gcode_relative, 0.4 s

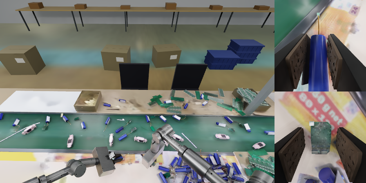R 414 -96 13, 1 0 -100, 70 -71 0, 37. L 435 111 23, 37 -67 -64, -88 -48 -1, 22. Base. Camera 83 0 890, 75 -1 -66, -1 -100 0

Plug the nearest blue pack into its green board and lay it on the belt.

T1 G91 G1 X-1.3 Y0.0 Z-1.0 A0.1 B0.3 C-0.1 S23.5
T2 G91 G1 X0.0 Y0.0 Z0.0 A0.0 B0.0 C0.0 S0.0
